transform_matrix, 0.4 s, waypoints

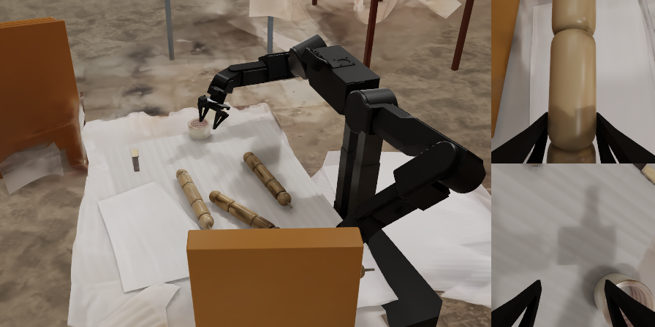R 311 -429 117, 44 15 -89, 52 -84 12, 67. L 255 427 99, 50 -12 -86, -20 -98 2, 48. Camera 823 1425 1239, -28 -78 -56, -94 34 0
right matrix: 0.731 0.525 0.436 0.311 0.516 -0.843 0.149 -0.429 0.446 0.116 -0.888 0.117; gripper: 0.067
left matrix: 0.841 -0.203 0.502 0.255 -0.162 -0.979 -0.124 0.427 0.516 0.023 -0.856 0.099; gripper: 0.048

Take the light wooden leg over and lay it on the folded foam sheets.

right matrix: 0.827 0.435 0.356 0.304 0.423 -0.899 0.116 -0.474 0.371 0.055 -0.927 0.108; gripper: 0.068
left matrix: 0.860 -0.110 0.499 0.243 -0.096 -0.994 -0.054 0.465 0.502 -0.001 -0.865 0.075; gripper: 0.006
